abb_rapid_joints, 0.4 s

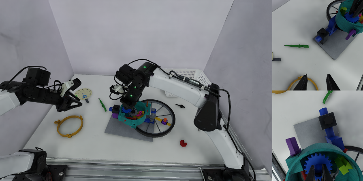R joints 60 133 137 -74 -1 -3, 262 54 175, 16 31 -94, 89 -46 0, 12. L joints -6 57 50 -45 34 37, 248 282 211, 44 -60 -67, -81 -59 -1, 25. Camera -174 11 666, 75 0 -66, 2 -100 2
T_ROB_R: MoveAbsJ [59.6,133.0,136.9,-73.7,-1.0,-2.7], vmax, fine, tool0;
T_ROB_R: g_MoveTo 12.4;
T_ROB_L: MoveAbsJ [-5.6,57.5,49.9,-45.4,33.9,36.9], vmax, fine, tool0;
T_ROB_L: g_MoveTo 24.7;

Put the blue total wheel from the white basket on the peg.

T_ROB_R: MoveAbsJ [59.4,130.5,130.2,-68.7,-0.8,-1.9], vmax, fine, tool0;
T_ROB_R: g_MoveTo 0.0;
T_ROB_L: g_MoveTo 24.1;
